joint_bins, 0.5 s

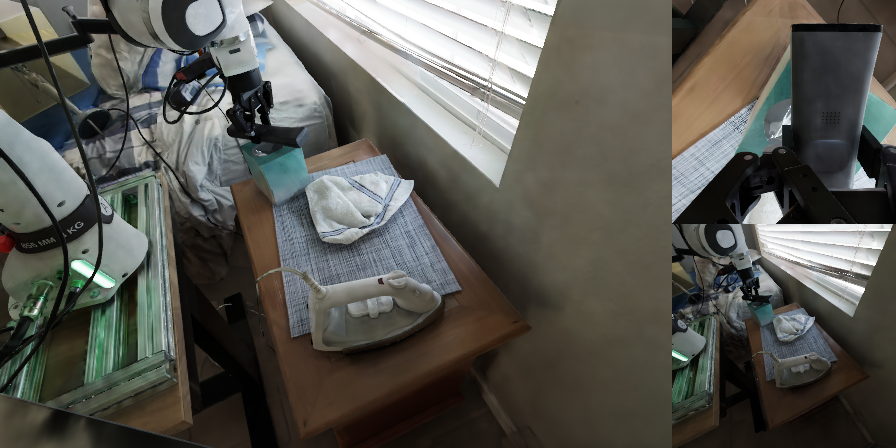R joints 11 7 18 -156 -9 163 83, 343 200 167, 0 0 -100, 72 69 0, 48. Camera 295 -503 582, 17 65 -75, 91 -38 -13

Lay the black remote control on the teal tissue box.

132 137 121 129 116 136 137 25
